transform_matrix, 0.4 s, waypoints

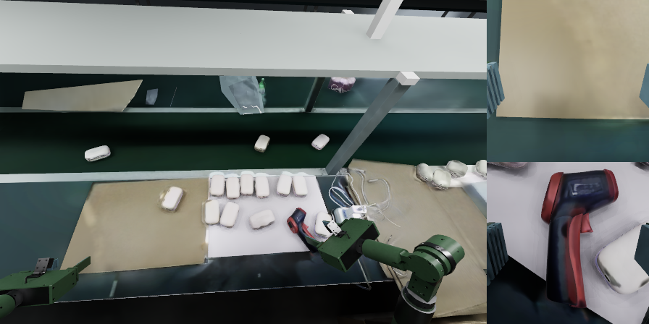R 520 -363 108, 46 29 -84, 55 -84 1, 80. L 472 407 73, 56 1 -83, 2 -100 0, 86. Camera 364 -77 745, 57 -7 -82, -6 -100 5
right matrix: 0.698 0.548 0.462 0.520 0.464 -0.837 0.291 -0.363 0.546 0.011 -0.838 0.108; gripper: 0.080
left matrix: 0.826 0.021 0.563 0.472 0.019 -1.000 0.009 0.407 0.563 0.003 -0.826 0.073; gripper: 0.086

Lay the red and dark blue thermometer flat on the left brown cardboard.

right matrix: 0.704 0.562 0.435 0.528 0.481 -0.827 0.291 -0.361 0.523 0.004 -0.852 0.110; gripper: 0.079
left matrix: 0.825 0.022 0.565 0.473 0.021 -1.000 0.009 0.406 0.565 0.004 -0.825 0.076
